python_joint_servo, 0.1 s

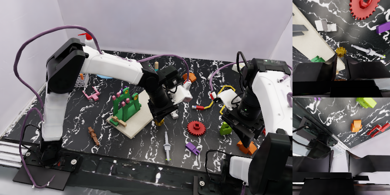R joints 0 55 55 -87 1 -50, 104 -336 158, 5 -3 -100, 76 -64 6, 45. L joints -58 112 81 -38 -3 7, 228 -46 60, 25 -31 -92, -89 -44 -10, 23. Camera -351 -97 716, 71 13 -69, 18 -98 0
right.servo_j([-0.006, 0.961, 0.958, -1.526, 0.016, -0.880])
right.gripper.move(0.045)
left.servo_j([-1.012, 1.947, 1.422, -0.663, -0.051, 0.114])
left.gripper.move(0.023)

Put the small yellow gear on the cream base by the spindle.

left.servo_j([-1.014, 1.951, 1.387, -0.644, -0.054, 0.119])
left.gripper.move(0.000)
